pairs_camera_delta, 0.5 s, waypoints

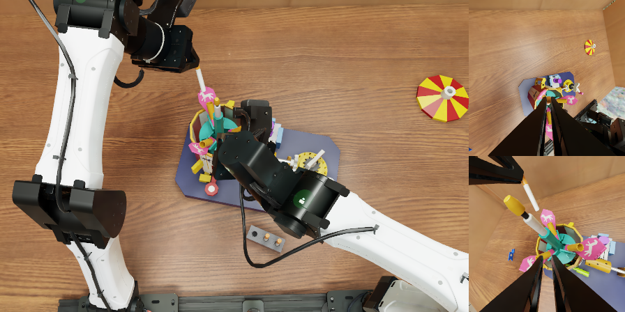R -18 -31 711, -41 -45 79, 89 -3 45, 14. L -74 -167 695, 50 6 86, 84 17 -51, 7. Camera 886, 0 -33 -94

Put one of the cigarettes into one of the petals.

R: position x=+0 y=+0 z=+0 rotation rx=-0.1 ry=+0.1 rz=+0.0 grip=+1 | L: position x=+4 y=+0 z=+19 rotation rx=-0.2 ry=-1.7 rz=-1.3 grip=-7
